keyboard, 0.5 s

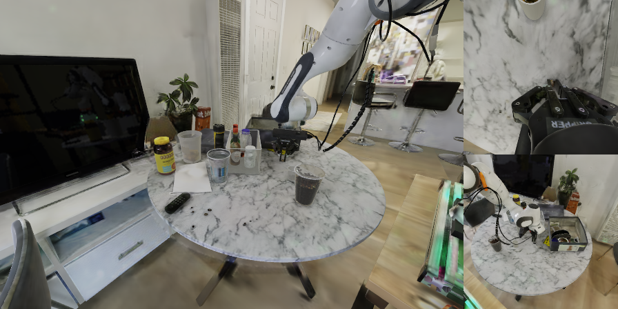R 260 426 809, 0 100 -1, -95 1 31, 17. Camera 442, 0 45 89, 100 0 0

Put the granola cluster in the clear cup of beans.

> x1
